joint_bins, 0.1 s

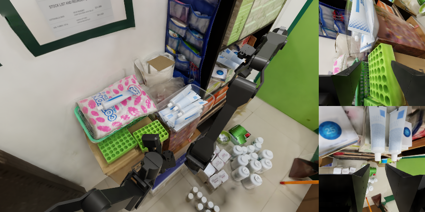R joints -78 129 126 -59 -20 -80, 165 -748 156, 42 -36 -83, 2 -92 40, 29. L joints -78 102 29 51 -24 66, 153 -159 65, 57 -74 -34, -40 11 -91, 56. Camera -65 10 663, 48 -38 -79, -63 -78 0

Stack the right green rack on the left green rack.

128 128 128 128 128 128 88 128 131 127 132 128 127 165
